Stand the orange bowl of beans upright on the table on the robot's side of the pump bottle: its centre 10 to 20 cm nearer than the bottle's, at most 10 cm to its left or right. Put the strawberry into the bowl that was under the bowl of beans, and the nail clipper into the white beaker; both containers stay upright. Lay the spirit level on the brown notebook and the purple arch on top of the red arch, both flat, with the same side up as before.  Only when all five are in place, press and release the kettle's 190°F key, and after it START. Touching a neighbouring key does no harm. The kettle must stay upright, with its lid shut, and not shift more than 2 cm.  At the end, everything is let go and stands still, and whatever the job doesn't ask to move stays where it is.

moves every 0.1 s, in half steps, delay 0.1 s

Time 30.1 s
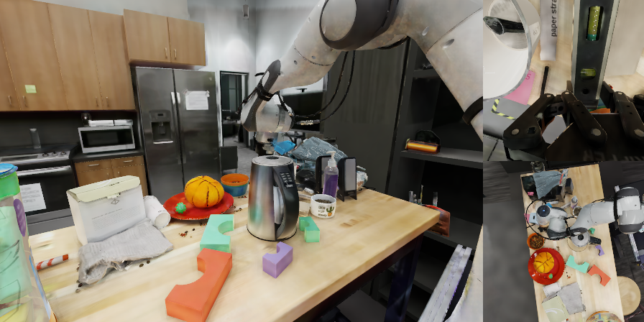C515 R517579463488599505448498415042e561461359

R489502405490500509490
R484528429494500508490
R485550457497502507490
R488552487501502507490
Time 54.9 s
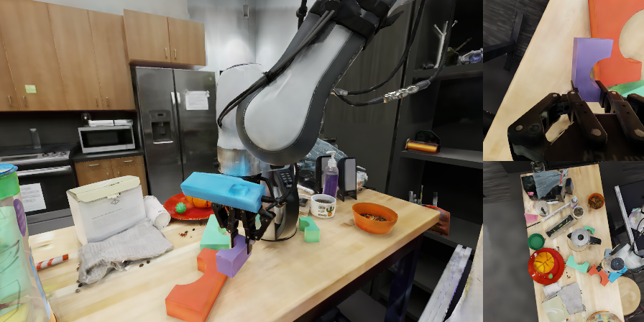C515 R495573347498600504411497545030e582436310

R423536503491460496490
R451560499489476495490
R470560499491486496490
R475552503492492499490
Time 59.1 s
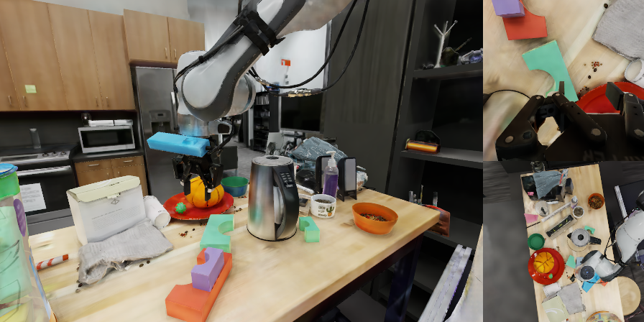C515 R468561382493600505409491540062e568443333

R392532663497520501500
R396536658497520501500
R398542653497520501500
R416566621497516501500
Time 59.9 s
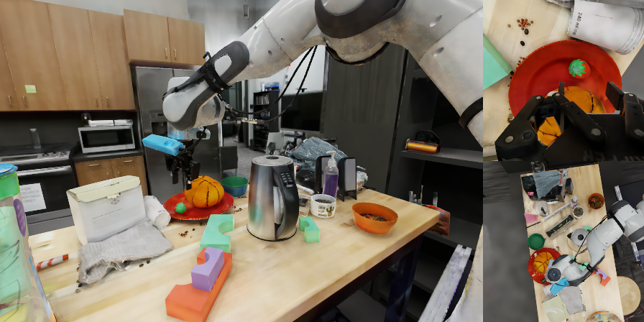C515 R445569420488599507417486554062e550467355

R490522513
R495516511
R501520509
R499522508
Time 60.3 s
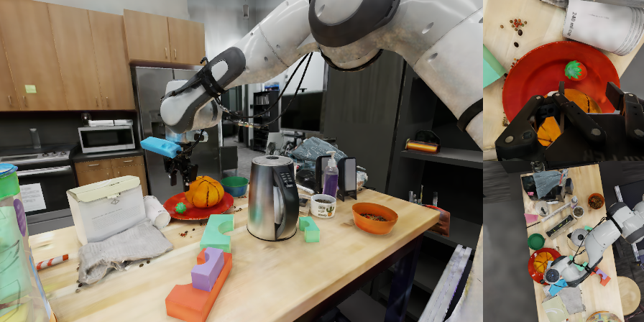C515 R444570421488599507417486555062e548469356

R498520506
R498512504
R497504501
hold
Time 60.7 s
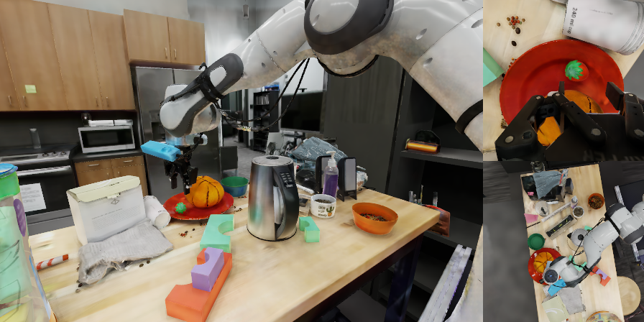C515 R444573422490599506417488555062e547472358

R501494498
R503494499
R505496498
R505498498
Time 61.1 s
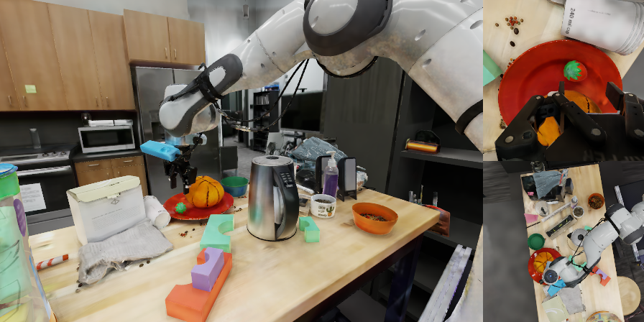C515 R443573423490599506417488555062e547472358

R505498498
R505498498
R505498498
R505498498
R503526497
R502548494
R502558494
R494564498
R486560503
R484554507
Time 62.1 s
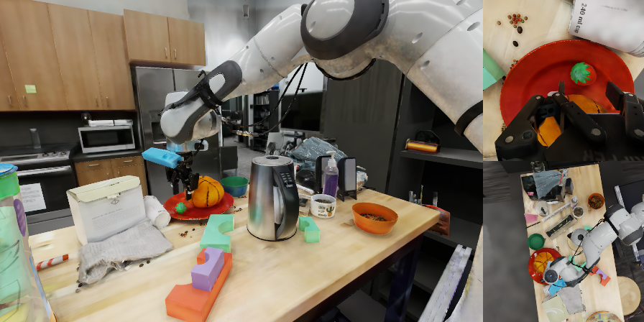C515 R445579422492600505417490555062e546474358

R482546508
R482540508
R481534509502502505500
R481530509502502505500
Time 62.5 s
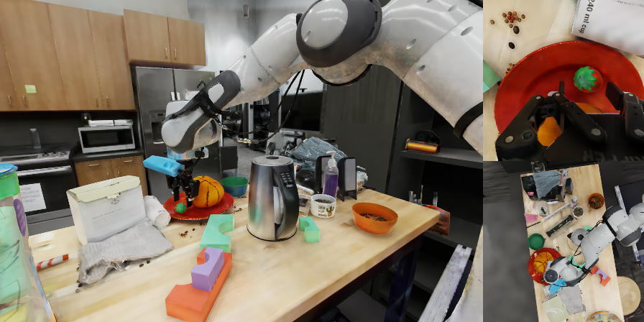C515 R445584421492600505417491555062e545476359

R480528511504502506500
R478528512504500506500
R478526511504500506500
R478522511
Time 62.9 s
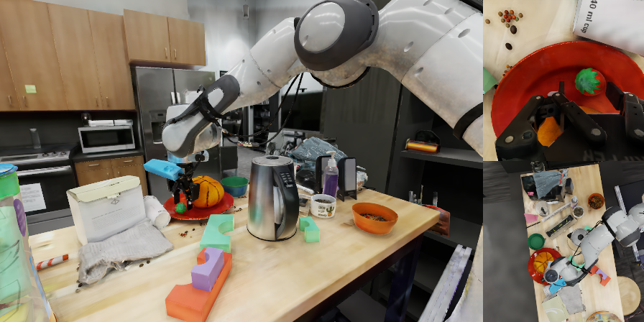C515 R445587421492600505417491556062e544477359

R478518511
R478514511
R480510511
R480510511
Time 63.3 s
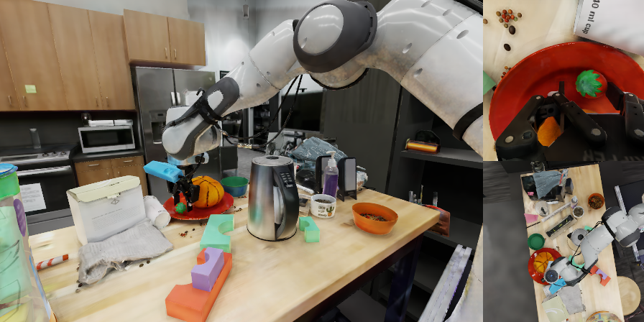C515 R445588421492600506417490556062e543478359

R484510508
R489510506
R492506503
R497502503
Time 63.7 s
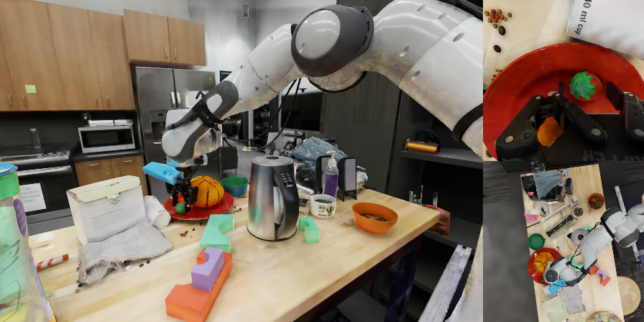C515 R443590423490599507418488556062e543480360

hold
R500496500
R503496499
R503498497
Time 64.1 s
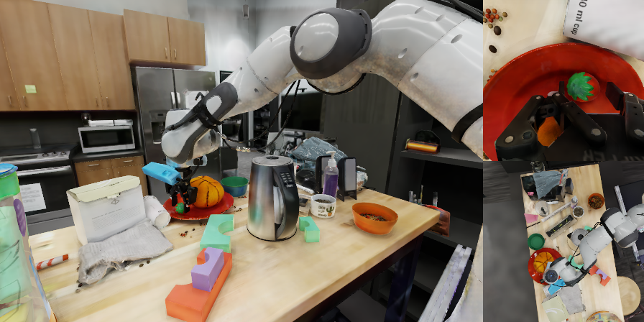C515 R442590423490599507418487556062e542480360

R503498497
R503498497
R503498497
R503498497
R503498497
R505498498498500499460
R505498498498500499460
R505498498498500499460
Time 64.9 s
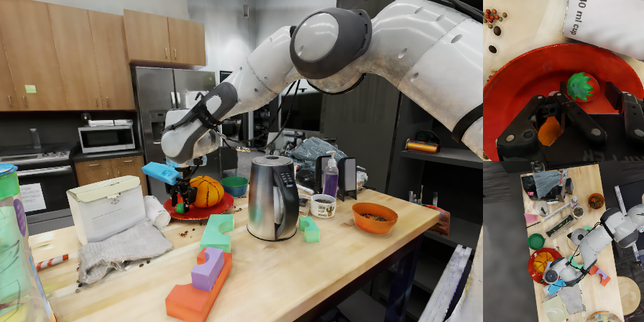C515 R442590423490599507418487556054e542480360

R505498498498500499460
R505498498498500499460
R505498498498500499460
R505498498498500499460
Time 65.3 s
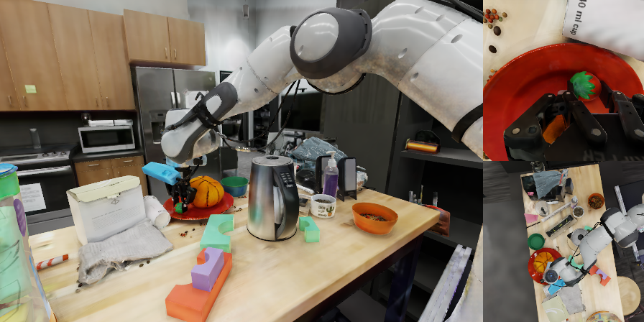C515 R442590423490599507418487556040e542480360

R505498498498500499460
R503498497
R503498497
hold
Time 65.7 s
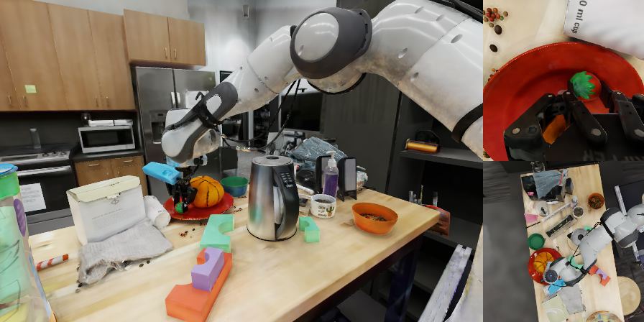C515 R442590423490599507418488556040e542480360

hold
R500500496
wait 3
R499474493
R496448488
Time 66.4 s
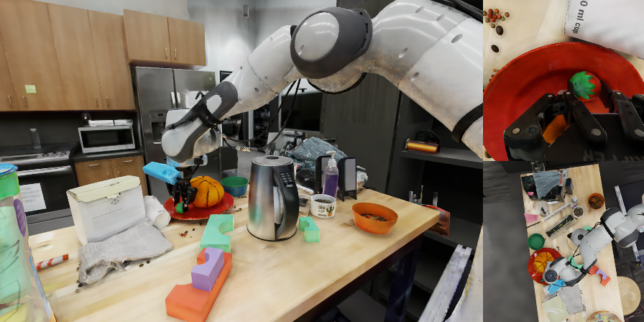C515 R443590423490599506418488556040e543480360

R500408485
R503376482
R534360507498494495490
R562358534497488492490
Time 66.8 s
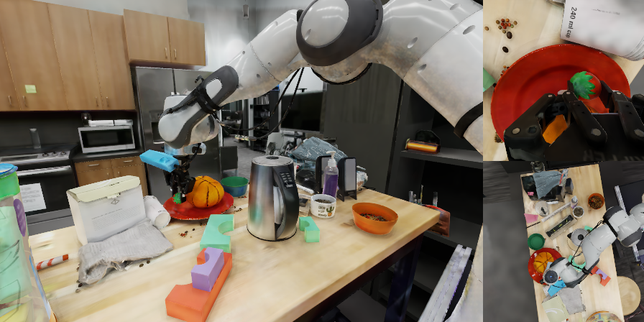C515 R442577422490599506418488556040e545474358

R593384573497484492490
R610412606496482494490
R621456625496480494490
R623488633496480494490
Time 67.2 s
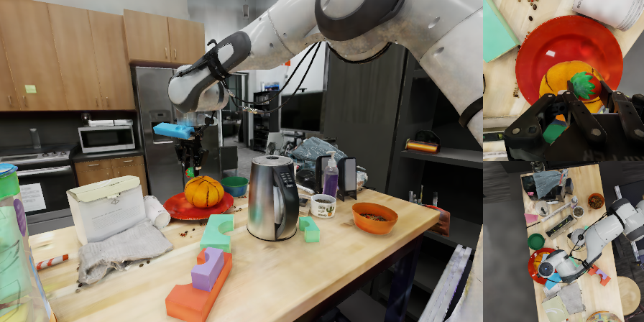C515 R453559429493600504415492552040e551466356

R618516635496480494490
R609532635496480494490
R601544634498480495490
R594552636498480495490
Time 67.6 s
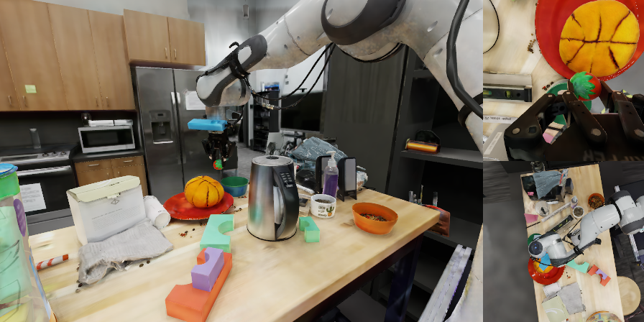C515 R478558450498600501410497544040e559466363

R566570609498484495490
R539584585499488497490
R506568554500492500490
R487546536502494501490
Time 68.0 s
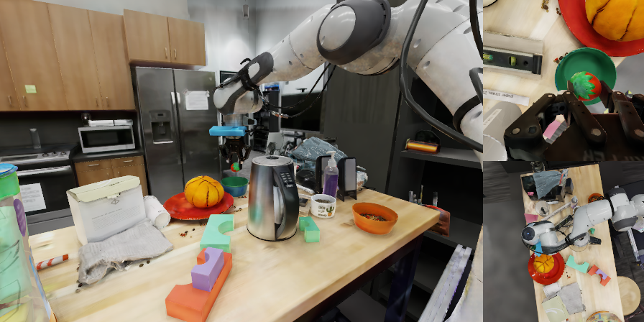C515 R491565462500600499408501538040e561471369

R480522528504494502490
R480508528506496502490
R480504527506496502490
R483506525
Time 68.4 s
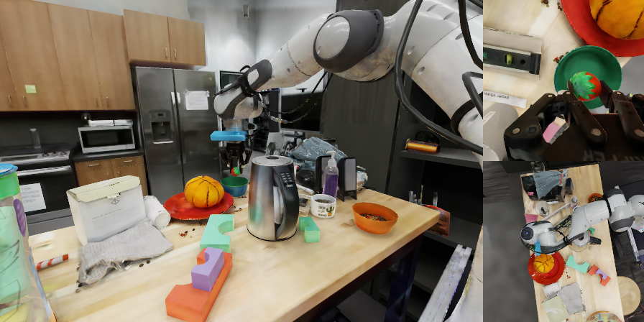C515 R491570464501600498407501536040e560475371

R486508523
R492508520
R496504516
R497498512
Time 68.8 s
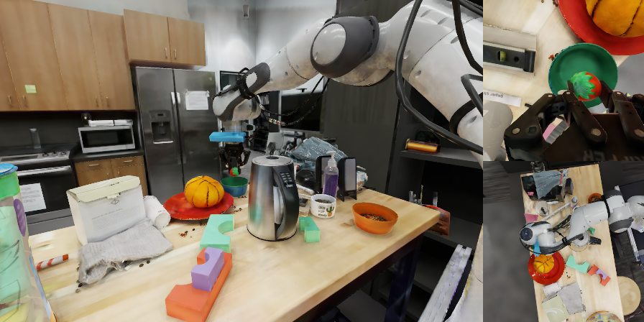C515 R490571466500600499406501535040e559477372

R500496506
R499494502
R501496498
R503498497
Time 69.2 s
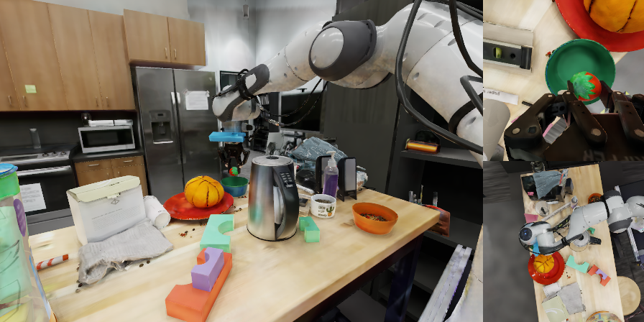C515 R489571467500600500406500535040e559478372

R503500497
R503500497
R503500497
R503500497
R503500497
R503500497
R503500497
R505524493
R506544492
R504544491
R502548494
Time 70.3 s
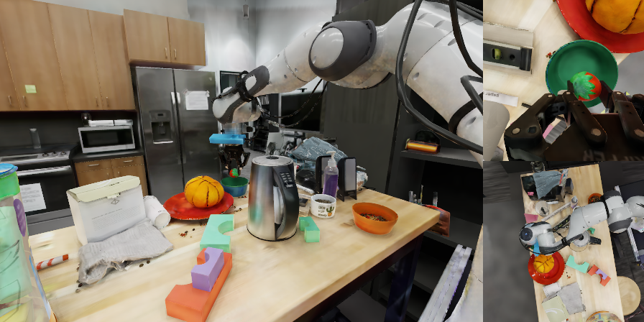C515 R490574467500600500406500535040e559479372

R499544497
R498540499
R497536501
R497530501
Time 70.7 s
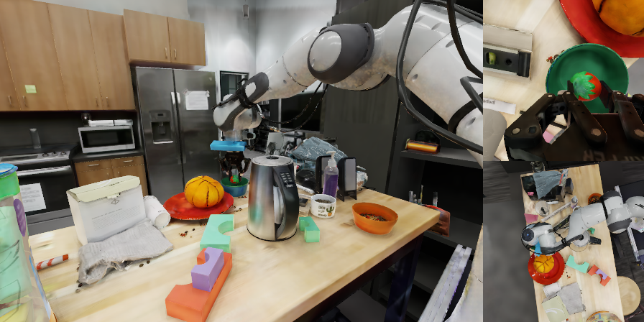C515 R490580466500600500406500535040e558480373

R497526503
R497524503
R497524503
R497526503
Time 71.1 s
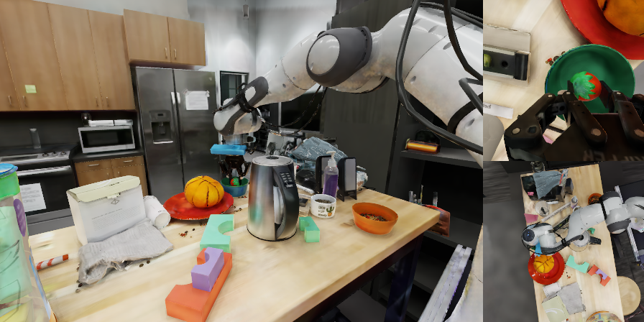C515 R490583466500600500406500535040e558481373

R497522503
R497516503
R495510502
R495506502
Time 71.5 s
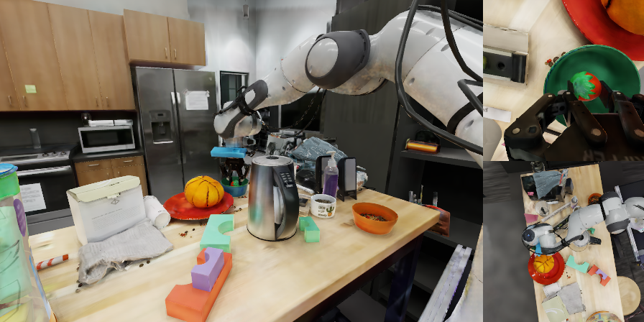C515 R490585466500600500406501535040e558482374

R495504502
R497504503
R497504501
hold
hold
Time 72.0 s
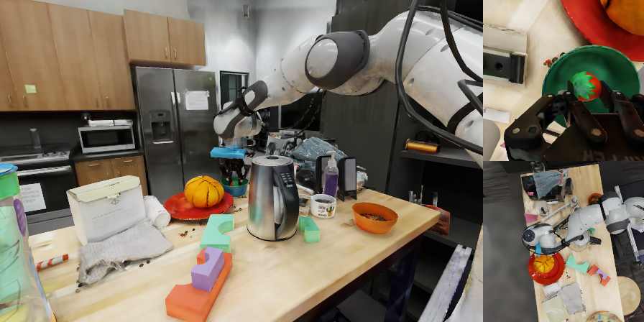C515 R490586466500600500406500535040e558482374

hold
hold
hold
R499498502500502500514
R499498502500502500509
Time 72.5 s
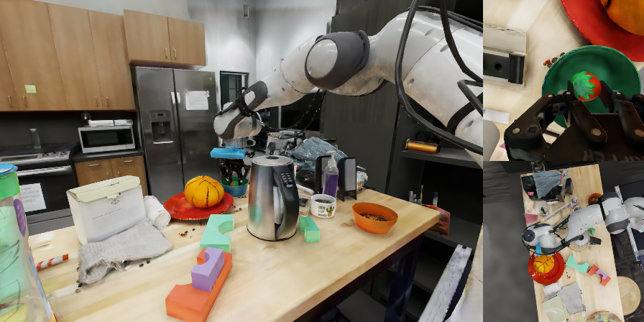C515 R490586466500600500406500535040e558482374

R499498502500502500509
hold
R499480502
R500460500
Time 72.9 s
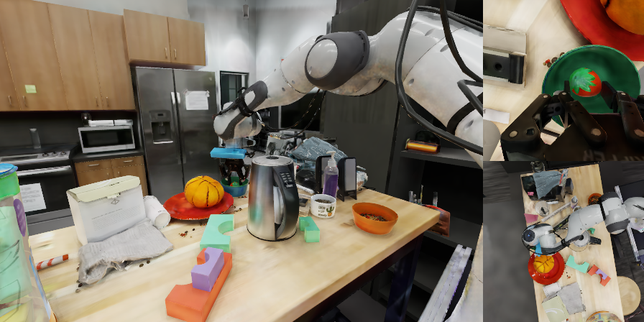C515 R490586466500600500406500535049e558482374

R501438498
R503420493
R516390466497496497500
R527368440500492496500
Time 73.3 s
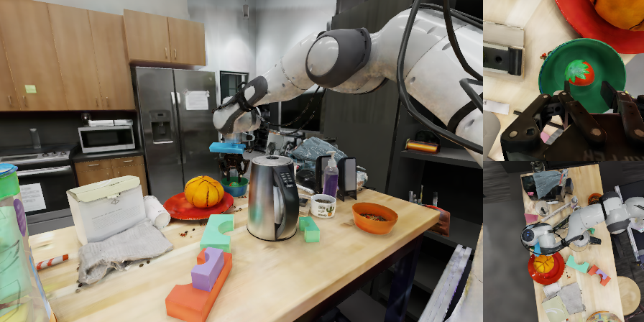C515 R488579468499600502406498535049e558480372

R545360400503484493460
R565364362506476492460
R582370337506470490460
R592376328510468491464
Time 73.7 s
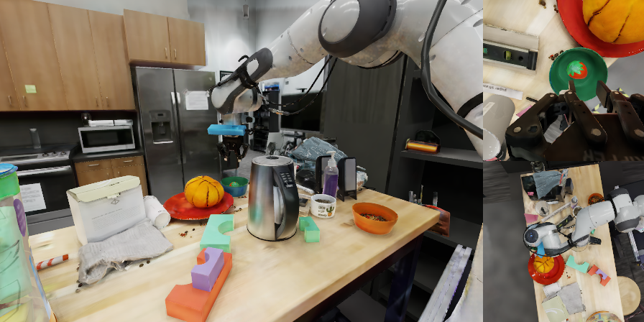C515 R489560460500600506405498530032e562466364

R598382324511468494473
R600386325511468494482
R601398321513466495491
R600406319513466495500
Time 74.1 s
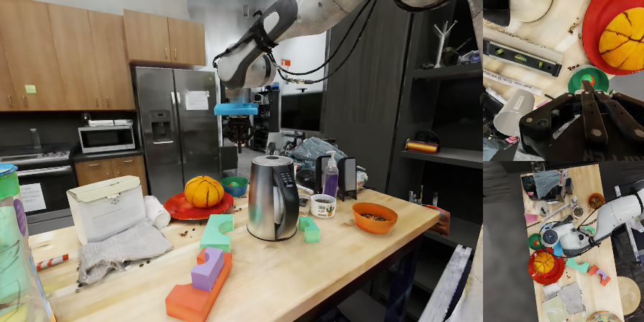C515 R498541440501599511402499518000e572446344

R600428310514466497500
R599446305514466497500
R602472300515466500500
R602490298515466500500
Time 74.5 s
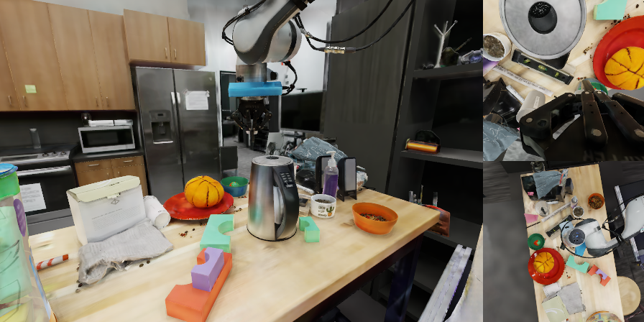C515 R508528417501599517400500504000e587436320

R602502298514466502500
R602506300516466502500
R597508317518468503500
R592510333517470505500
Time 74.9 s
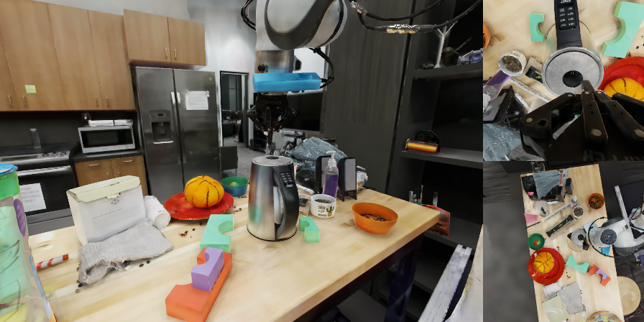C515 R517526394499598522400501492000e602436298

R573536379516476504500
R559562420512482503500
R541558458508488501500
R527546481504492500500
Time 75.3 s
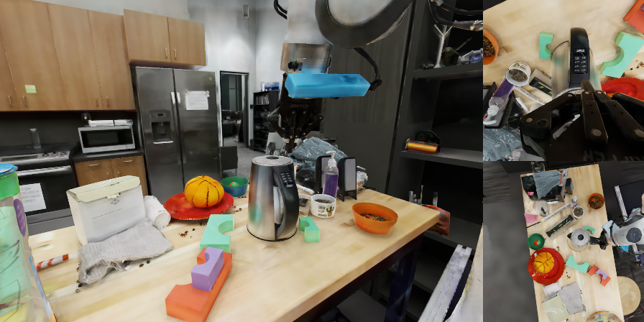C515 R527529373494596529402500481000e622445280

R516526492503492499500
R509514495503494499500
R509510495503494499500
R509510495503494499500
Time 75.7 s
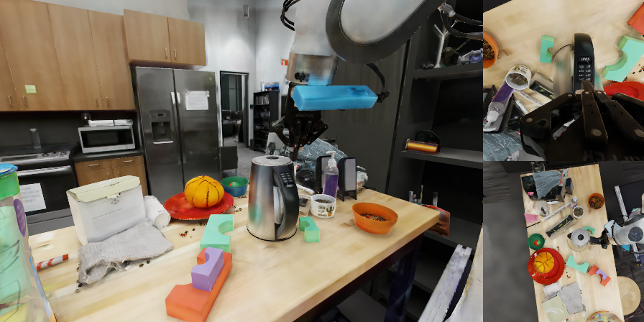C515 R528532372493595529402499480000e624446279

R510508496
R509504499
R508500501
R504498502
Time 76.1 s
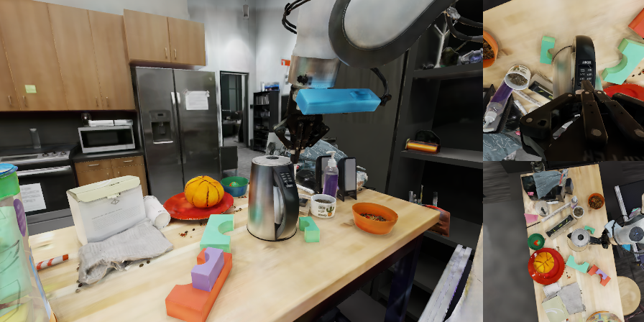C515 R529534371493595530403500478000e624447277

hold
hold
hold
hold
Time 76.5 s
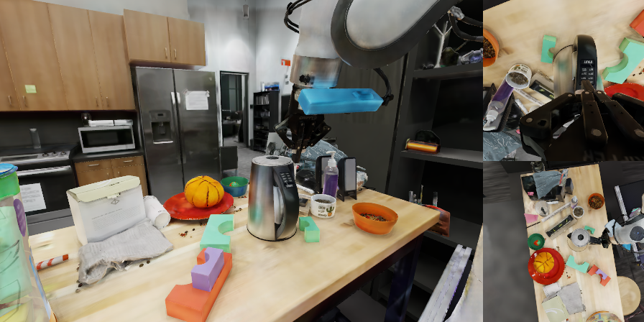C515 R529533371493595531403500478000e624447276

R493520506
R488534508
R487540510
R490544509
R490540509
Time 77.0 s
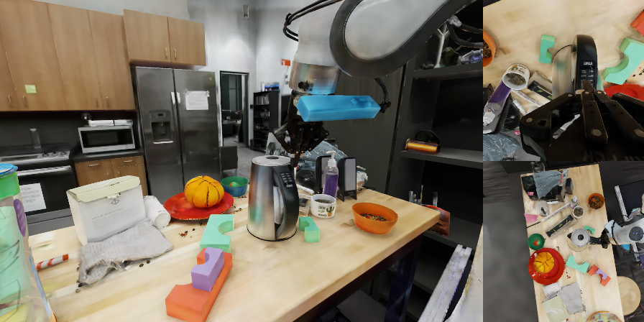C515 R529537372492595531403499477000e623446277

R493534508
R493530508
R495526507
R495522507
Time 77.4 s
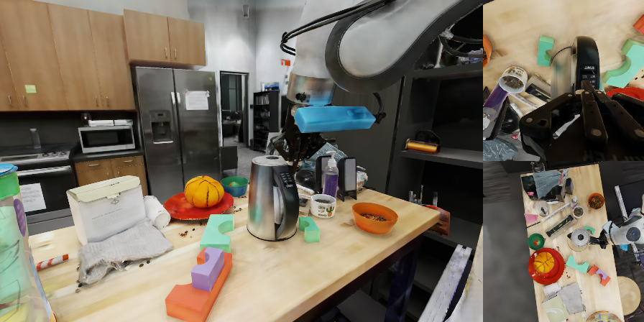C515 R528541373492595530403499477000e620445279

R496522505
R495522507
R496520505
R496514505
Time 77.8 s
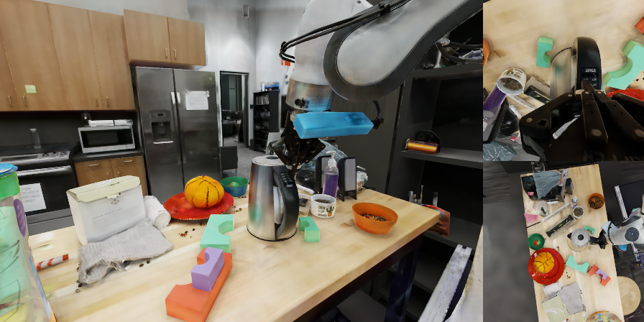C515 R528543373492595530403499476000e618444280

R497510503
R497508503
R497508503
R497508503
R497508503
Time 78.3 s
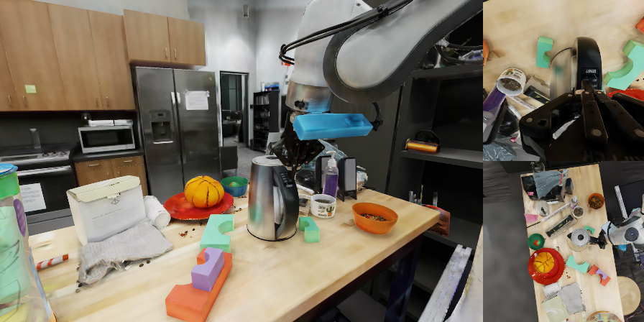C515 R528544374492595530403499477000e618443281

R497508503
R497508501
R497508501
R497508501
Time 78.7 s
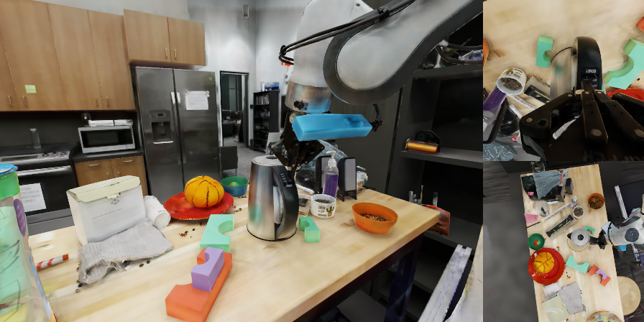C515 R527544374492595531403499477000e618443281

R497508501
R497508501
R497508501
R500496496
R501482487
R498486467
R496490451
R496492442
R499500454
R504508469
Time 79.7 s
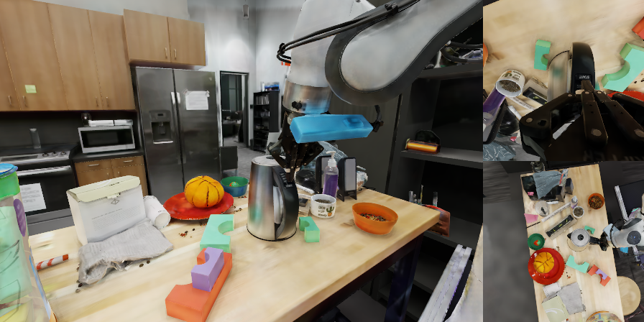C515 R526544370493595531403500477000e619444280

R508514481
R507516488
R502510490
R499510493
